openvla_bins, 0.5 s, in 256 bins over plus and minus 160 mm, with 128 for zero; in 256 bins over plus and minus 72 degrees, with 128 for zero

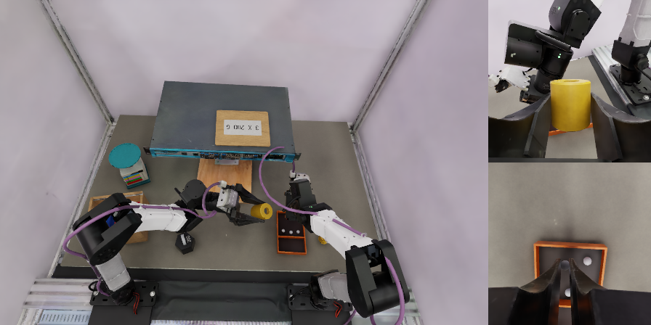R 170 180 992, -6 -1 100, 100 5 6, 11. L 51 145 802, 98 10 -20, -18 89 -42, 46. Camera 964, 3 -57 -82

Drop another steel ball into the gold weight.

127 107 46 133 98 130 14 128 128 128 128 128 128 0
